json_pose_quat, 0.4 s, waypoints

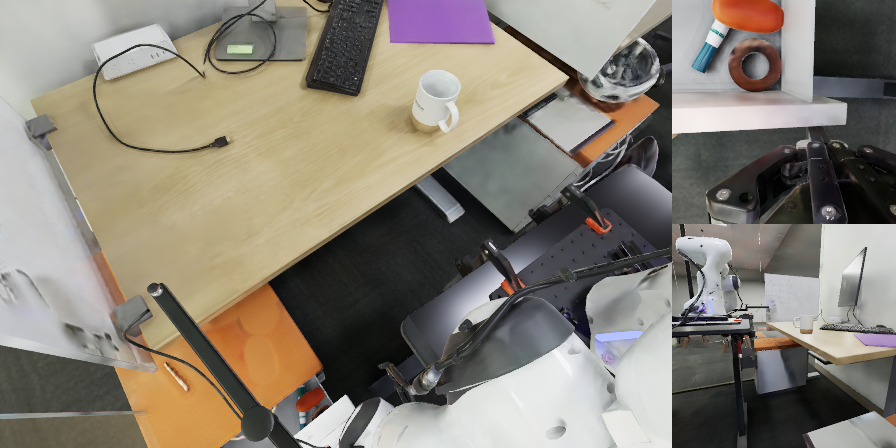R 88 436 -308, 16 -16 -97, 2 -99 17, 1. Camera 163 445 676, 37 -26 -89, -56 -83 1
{"arm": {"position": [0.088, 0.436, -0.308], "rotation": [0.082, 0.994, 0.018, 0.077], "gripper": 0.001}}

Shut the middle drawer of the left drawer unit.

{"arm": {"position": [0.169, 0.438, -0.313], "rotation": [0.092, 0.982, 0.026, 0.161], "gripper": 0.000}}
